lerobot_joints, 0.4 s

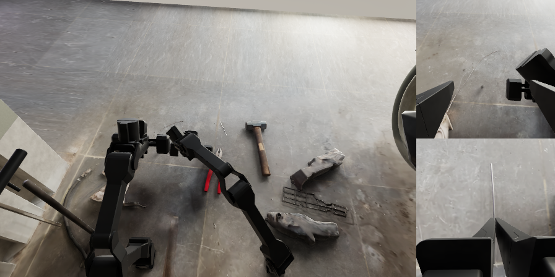R joints 43 142 127 -56 22 45, 447 90 50, 48 -7 -88, -10 -99 3, 0. L joints 0 70 75 -43 0 1, 357 241 288, 78 0 -62, -1 -100 -1, 85. Camera -119 5 973, 57 2 -82, 3 -100 0
{"right_j1.pos": 42.9, "right_j2.pos": 141.7, "right_j3.pos": 127.0, "right_j4.pos": -56.4, "right_j5.pos": 22.2, "right_j6.pos": 44.6, "right_grip.pos": 0, "left_j1.pos": 0.4, "left_j2.pos": 70.3, "left_j3.pos": 75.2, "left_j4.pos": -43.4, "left_j5.pos": 0.5, "left_j6.pos": 1.0, "left_grip.pos": 99}

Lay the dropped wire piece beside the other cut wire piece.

{"right_j1.pos": 42.9, "right_j2.pos": 141.5, "right_j3.pos": 127.3, "right_j4.pos": -56.3, "right_j5.pos": 22.3, "right_j6.pos": 44.8, "right_grip.pos": 0, "left_j1.pos": 0.4, "left_j2.pos": 70.3, "left_j3.pos": 75.2, "left_j4.pos": -43.4, "left_j5.pos": 0.5, "left_j6.pos": 1.0, "left_grip.pos": 99}
